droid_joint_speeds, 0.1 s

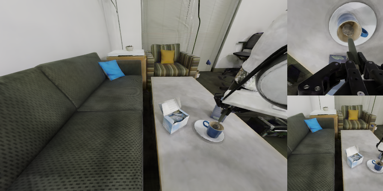R joints 31 64 -19 -108 20 178 47, 595 52 169, 20 -20 -96, 71 70 0, 15. Camera 363 458 454, 83 -14 -55, -17 -99 -2

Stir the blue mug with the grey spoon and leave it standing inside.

[0.01, 0.04, -0.03, 0.12, 0.00, -0.09, 0.02, 1.00]
